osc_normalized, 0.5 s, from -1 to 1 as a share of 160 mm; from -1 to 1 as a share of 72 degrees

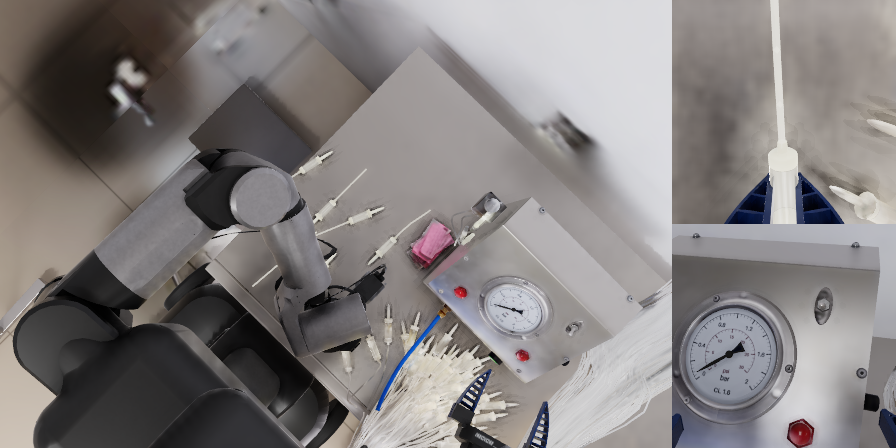R 338 -326 210, 93 25 -28, 26 -97 -1, 102. L 206 -45 37, 1 -10 -100, 3 -99 10, 10. Camera 287 50 1232, 4 3 -100, 70 -71 1

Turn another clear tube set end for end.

[0.000, 0.000, 0.000, 0.000, 0.000, 0.000, -1.00, -0.019, -0.001, -0.090, -0.002, 0.004, -0.017, 0.86]
